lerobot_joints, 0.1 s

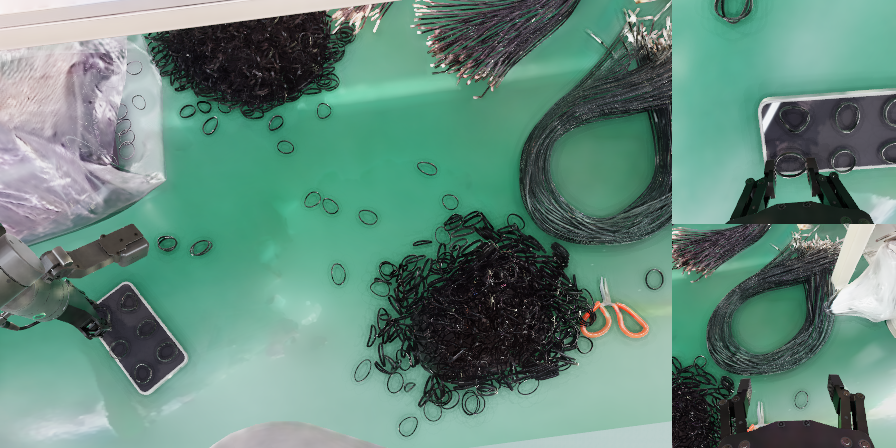R joints -5 18 22 -115 -10 56 47, 471 -332 213, 78 20 -59, 26 -97 2, 72. L joints -43 98 93 -116 -65 40 -5, 189 421 32, 6 -4 -100, -52 -85 0, 30. Camera 123 37 896, 33 10 -94, 30 -95 0
{"right_j1.pos": -4.9, "right_j2.pos": 18.0, "right_j3.pos": 21.7, "right_j4.pos": -115.3, "right_j5.pos": -9.6, "right_j6.pos": 55.8, "right_j7.pos": 47.5, "right_grip.pos": 100, "left_j1.pos": -43.5, "left_j2.pos": 98.0, "left_j3.pos": 92.7, "left_j4.pos": -115.6, "left_j5.pos": -64.9, "left_j6.pos": 40.1, "left_j7.pos": -4.5, "left_grip.pos": 41}

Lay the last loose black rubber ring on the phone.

{"right_j1.pos": -4.9, "right_j2.pos": 18.0, "right_j3.pos": 21.7, "right_j4.pos": -115.3, "right_j5.pos": -9.6, "right_j6.pos": 55.8, "right_j7.pos": 47.5, "right_grip.pos": 100, "left_j1.pos": -43.2, "left_j2.pos": 97.1, "left_j3.pos": 93.2, "left_j4.pos": -115.4, "left_j5.pos": -65.5, "left_j6.pos": 39.8, "left_j7.pos": -3.2, "left_grip.pos": 24}
